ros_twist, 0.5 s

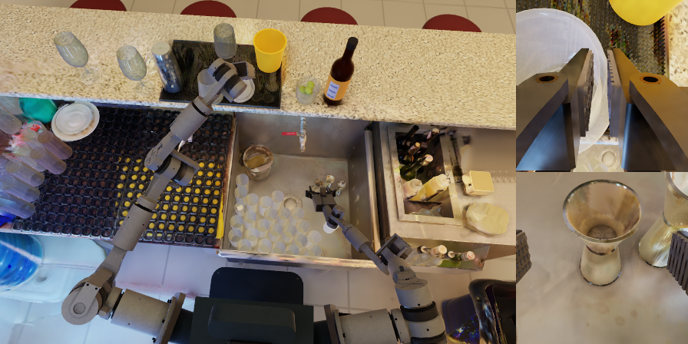R 606 -284 78, 75 6 -66, 8 -100 0, 80. L 740 81 743, 60 -15 -79, 6 -97 23, 8. Camera 20 -3 1602, 39 2 -92, 7 -100 1

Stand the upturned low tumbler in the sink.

right_twist: {linear: {x: 0.000, y: 0.000, z: 0.000}, angular: {x: 0.00, y: 0.00, z: 0.00}}
right_gripper: {position: 0.081}
left_twist: {linear: {x: -0.114, y: -0.062, z: 0.076}, angular: {x: -0.60, y: 0.39, z: 0.49}}
left_gripper: {position: 0.000}
